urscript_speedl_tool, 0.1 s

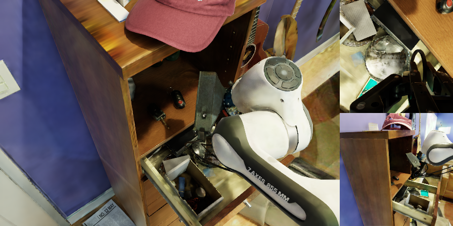R 133 715 468, -18 93 33, 13 -31 94, 13. Camera 764, 1 83 56, 100 -1 0

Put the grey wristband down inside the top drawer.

speedl(in_tool([-0.072, -0.115, 0.030, 0.23, -0.09, 0.28]), a=5)
rq_move(254)
